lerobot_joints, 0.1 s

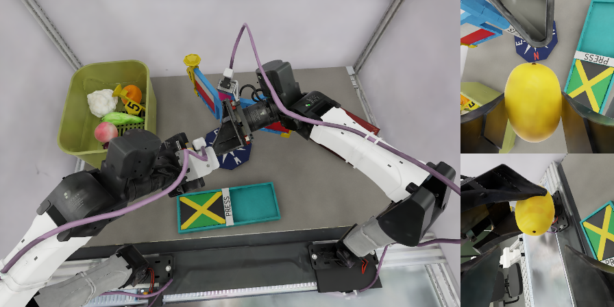R joints 36 95 89 -30 -61 32, 225 49 324, -20 94 -27, 47 -15 -87, 83. L joints -46 58 72 -52 2 35, 210 118 299, 53 -59 -61, -85 -31 -43, 61. Camera -33 32 816, 45 -3 -89, -7 -100 -1
{"right_j1.pos": 36.1, "right_j2.pos": 94.5, "right_j3.pos": 89.1, "right_j4.pos": -29.9, "right_j5.pos": -60.9, "right_j6.pos": 32.1, "right_grip.pos": 93, "left_j1.pos": -45.6, "left_j2.pos": 57.6, "left_j3.pos": 71.9, "left_j4.pos": -51.6, "left_j5.pos": 2.1, "left_j6.pos": 35.1, "left_grip.pos": 69}

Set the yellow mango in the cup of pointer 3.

{"right_j1.pos": 39.3, "right_j2.pos": 95.0, "right_j3.pos": 83.7, "right_j4.pos": -15.9, "right_j5.pos": -59.0, "right_j6.pos": 38.8, "right_grip.pos": 93, "left_j1.pos": -45.6, "left_j2.pos": 57.6, "left_j3.pos": 71.9, "left_j4.pos": -51.6, "left_j5.pos": 2.1, "left_j6.pos": 35.1, "left_grip.pos": 24}
